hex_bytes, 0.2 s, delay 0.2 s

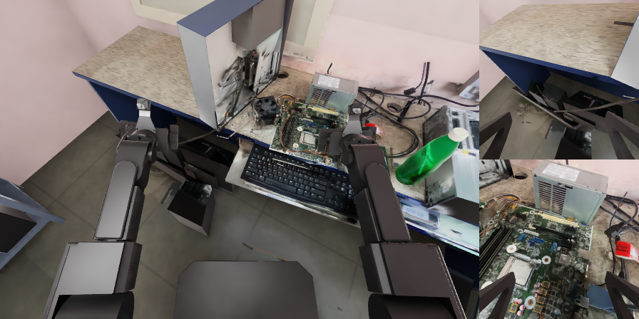R 298 513 390, 10 55 83, 99 -12 -4, 99. L -249 497 398, -9 51 86, 99 16 1, 100. Base. Camera 603, 0 87 50, 100 0 0

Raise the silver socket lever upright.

80080080080080080002C80080080080080080002E86F7C8827
